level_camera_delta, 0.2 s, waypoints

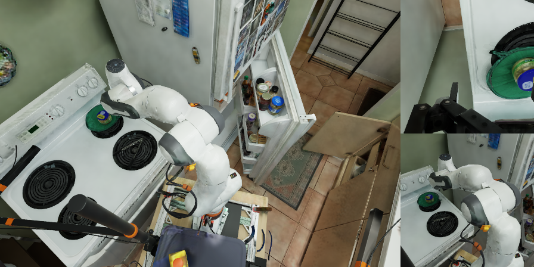R -406 894 736, -24 93 27, -68 4 -73, 88. Camera 1138, 0 86 51, 100 0 0

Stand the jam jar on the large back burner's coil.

R626468499499516490501
